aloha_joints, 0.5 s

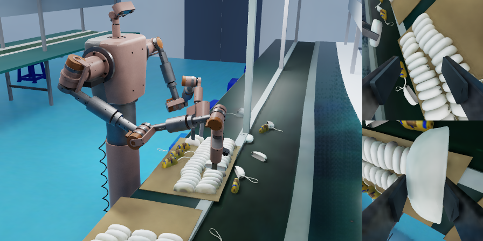R joints 152 -91 -83 -47 13 117 -13, 568 -229 143, -13 32 -94, 26 -90 -35, 36. L joints -111 -95 144 -110 -25 83 58, 427 -35 177, 19 -65 -73, -79 35 -51, 52. Camera 943 -1677 883, -32 88 -34, 94 34 0
[-1.939, -1.661, 2.512, -1.912, -0.433, 1.448, 1.015, 0.66, 2.655, -1.596, -1.445, -0.820, 0.225, 2.038, -0.222, 0.46]

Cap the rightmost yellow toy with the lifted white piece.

[-1.951, -1.630, 2.518, -1.902, -0.454, 1.353, 1.032, 0.67, 2.658, -1.599, -1.429, -0.795, 0.226, 2.040, -0.242, 0.00]
